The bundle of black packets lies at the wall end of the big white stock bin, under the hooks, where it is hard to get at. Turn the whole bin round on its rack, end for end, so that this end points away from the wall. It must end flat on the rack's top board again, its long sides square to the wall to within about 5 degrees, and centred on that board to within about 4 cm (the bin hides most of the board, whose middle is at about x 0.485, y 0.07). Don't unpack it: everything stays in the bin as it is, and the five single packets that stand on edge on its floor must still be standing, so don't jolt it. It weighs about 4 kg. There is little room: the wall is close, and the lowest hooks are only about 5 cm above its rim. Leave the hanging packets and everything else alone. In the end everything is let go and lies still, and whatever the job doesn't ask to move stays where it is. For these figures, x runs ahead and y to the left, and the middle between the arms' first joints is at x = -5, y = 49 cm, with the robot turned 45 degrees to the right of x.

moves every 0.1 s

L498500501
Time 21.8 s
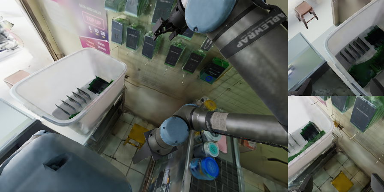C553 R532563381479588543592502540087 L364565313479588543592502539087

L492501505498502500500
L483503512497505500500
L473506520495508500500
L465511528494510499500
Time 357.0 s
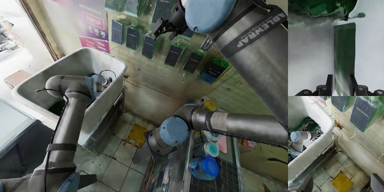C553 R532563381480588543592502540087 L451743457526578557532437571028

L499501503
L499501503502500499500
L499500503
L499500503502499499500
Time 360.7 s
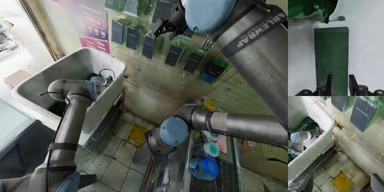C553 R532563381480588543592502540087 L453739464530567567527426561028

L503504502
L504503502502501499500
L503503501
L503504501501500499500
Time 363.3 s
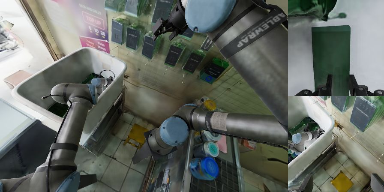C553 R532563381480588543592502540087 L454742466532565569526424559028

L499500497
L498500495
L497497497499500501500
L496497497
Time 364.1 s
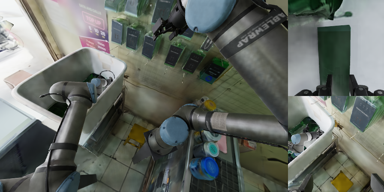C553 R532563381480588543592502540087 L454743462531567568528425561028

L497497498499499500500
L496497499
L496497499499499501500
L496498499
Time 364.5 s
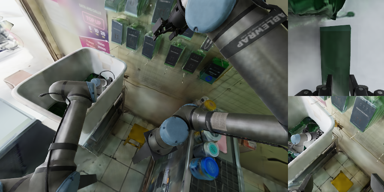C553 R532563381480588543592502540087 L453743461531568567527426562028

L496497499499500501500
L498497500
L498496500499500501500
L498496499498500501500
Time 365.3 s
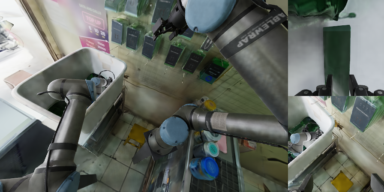C553 R532563381480588543592502540087 L453742460530570565528429564028

L499496502
L498496502
L498496502
L498496502
L499498501
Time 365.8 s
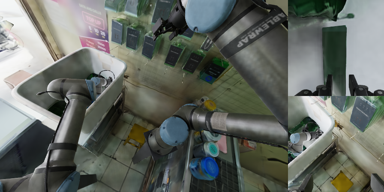C553 R532563381480588543592502540087 L452742460530570565528428564028

L499498501
hold
hold
hold
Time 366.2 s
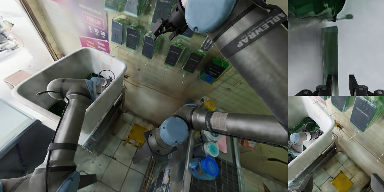C553 R532563381480588543592502540087 L452741461530570565528428564028

hold
L500502500498500501500
L500503500496500502500
L500504501493500503500
L502503501492500504500
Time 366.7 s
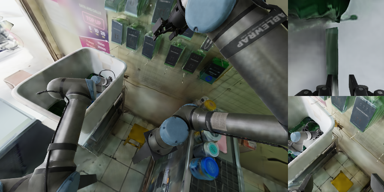C553 R532563381480588543592502540087 L452743460528574561530433568028

L502502501492500504500
L502502501493500504500
L502502501494501503500
L502503501494501503500
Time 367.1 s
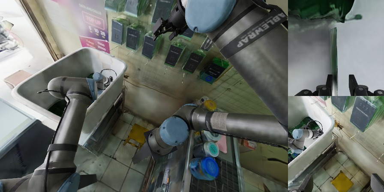C553 R532563381480588543592502540087 L452744460524581553533441574028

L502502501495500502500
L501501501495500502500
L501501501495500502500
L502501501495500503500
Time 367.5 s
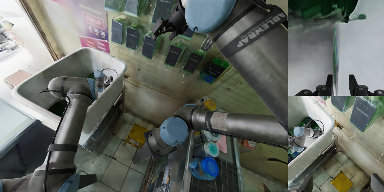C553 R532563381480588543592502540087 L451745461522585548535448578028

L502502501495500503500
L502502501496500502500
L502502501496501501500
L502504500495500502500
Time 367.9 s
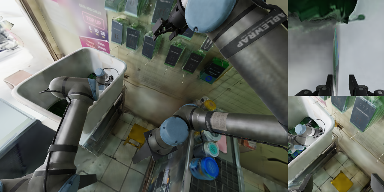C553 R532563381480588543592502540087 L451745461520588543536453580028

L502506498494500502500
L502506498495500502500
L502505498496501501500
L502505499497501501500
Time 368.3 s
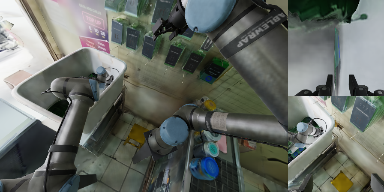C553 R532563381480588543592502540087 L451746461518591538537458583028

L502505498498500501490
L502504498499500501490
L502504498500500500491
L502503498
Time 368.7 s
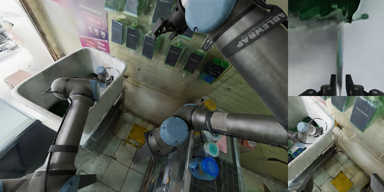C553 R532563381480588543592502540087 L452746461517591537538459583018

L502503499
L501502499
L500501500
hold
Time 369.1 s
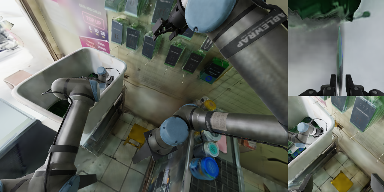C553 R532563381480588543592502540087 L452747461517591537538459583018

hold
hold
L500500500500500500482
L500500500500500500482
L500500500500500500483
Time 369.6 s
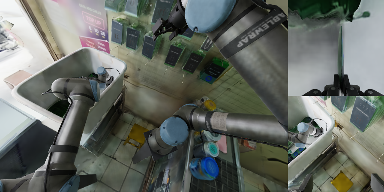C553 R532563381480588543592502540087 L452747461517591537538459583009

L500500500500500500492
L500500500500500500492
L500500500500500500492
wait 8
L500498499
L499496499499500501492
L498491496497500502492
L497485496496500502492
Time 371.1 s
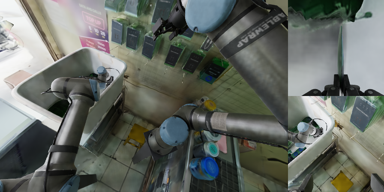C553 R532563381480588543592502540087 L451746460516592535538462584009

L498483495496500502492
L497483494496500502492
L496484493495500502492
L496483492495500502492
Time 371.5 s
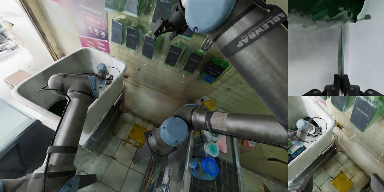C553 R532563381480588543592502540087 L450741457514595529539468586009

L497486494496499502492
L496487493497499502492
L496487493497500502492
L495485491496500502492
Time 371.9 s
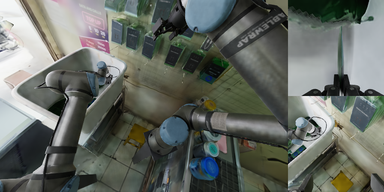C553 R532563381480588543592502540087 L449737454511596524539473588009

L495487493496500502492
L496486494497497500492
L496485494499494500492
L495483493499492499492
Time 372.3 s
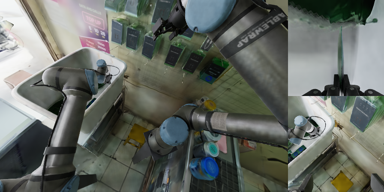C553 R532563381480588543592502540087 L447733450509597521535477591009

L494483494499491500492
L495483494499492499492
L496487496500494500492
L496487496500494500492
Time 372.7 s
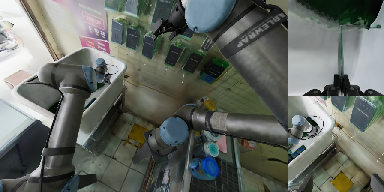C553 R532563381480588543592502540087 L446729448508598521527478594009

L495486496499493500492
L494483494499492499492
L494483494499492499492
L493483494499492499492
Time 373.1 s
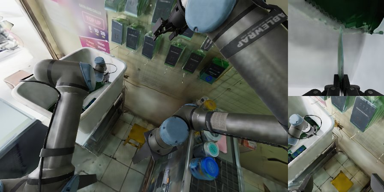C553 R532563381480588543592502540087 L444724445507598520517479596009

L496487496499494500492
L495488496499494500492
L494487495499493500492
L494484494499492499492
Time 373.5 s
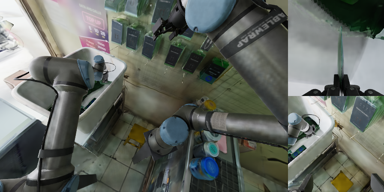C553 R532563381480588543592502540087 L443720443505598519509481598009

L492483494499492499492
L493484494499492500492
L495487496500494500492
L494488496500494500492
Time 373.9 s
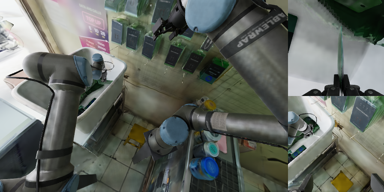C553 R532563381480588543592502540087 L441716441504598518500482598009

L493487496499493499492
L491484496499491499492
L491484495499492500492
L491484495499492500492
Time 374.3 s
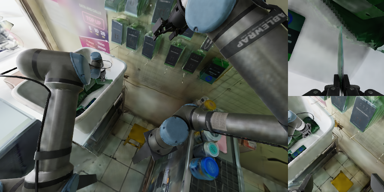C553 R532563381480588543592502540087 L438712439503599517490484598009

L493487497499494500492
L492488498499494499492
L491488497499494500492
L488486497499492500492
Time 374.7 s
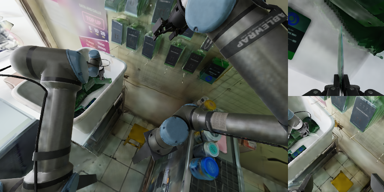C553 R532563381480588543592502540087 L435708437502599515483485597009

L488486497499491500492
L488486497499491499492
L491489498500494499492
L490490499500494499492
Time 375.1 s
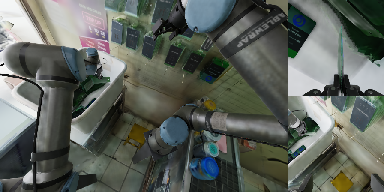C553 R532563381480588543592502540087 L431704436501599514473487595009

L489490500499494500492
L486488500499492500492
L485488500499492500492
L484488501499491499492
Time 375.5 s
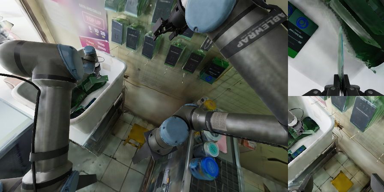C553 R532563381480588543592502540087 L427701436500599513464488593009

L489491500499494499492
L489492503499494500492
L487492504500494500492
L483492504499491500492
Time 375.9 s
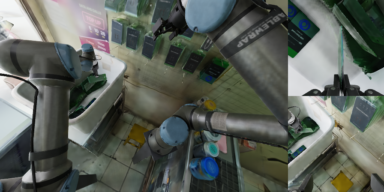C553 R532563381480588543592502540087 L423699436500599511457490589009

L483494503499492499492
L484492504499491499492
L488494503500494500492
L489496503499494500492
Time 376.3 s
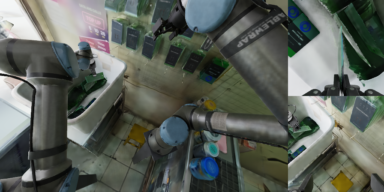C553 R532563381480588543592502540087 L418698437499600510448491585009

L487496504499494500492
L483496506499492499492
L483498505499492499492
L483498505499492499492
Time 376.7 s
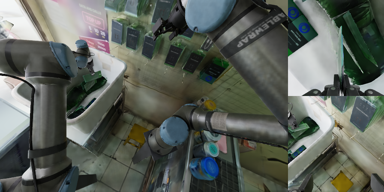C553 R532563381480588543592502540087 L412697439499600509441493580009

L489499503499494500492
L489500503499494500492
L487500504499493500492
L484500506498492499492
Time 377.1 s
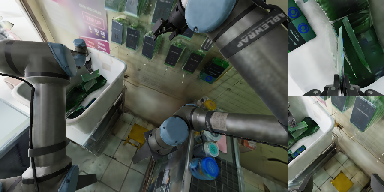C553 R532563381480588543592502540087 L408696440499600507434494575009

L483500506498491499492
L484500506498492499492
L488500504499494500492
L488500504499494500492
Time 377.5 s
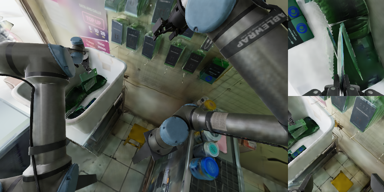C553 R532563381480588543592502540087 L403696442499600505427496569009

L487501504499493500492
L484501506499492499492
L484501506499492499492
L485501506499492499492
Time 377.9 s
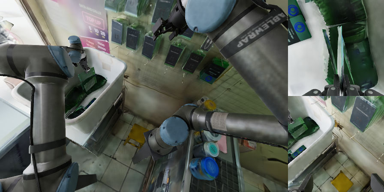C553 R532563381480588543592502540087 L398697444499600504421497561009

L489501504499494500492
L490501504499495500492
L490501504499495500492
L488501505499494499492
